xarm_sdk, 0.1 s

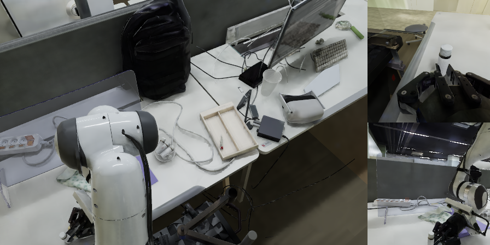R 323 163 26, -16 90 -41, 98 18 1, 22. Camera -114 -67 1078, 51 -32 -80, -53 -85 0
arm.set_servo_cartesian([322.5, 163.5, 26.3, 178.4, -66.0, 101.8])
arm.set_gripper_position(209)

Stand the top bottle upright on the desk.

arm.set_servo_cartesian([317.8, 158.1, 22.0, 180.2, -64.7, 100.2])
arm.set_gripper_position(54)
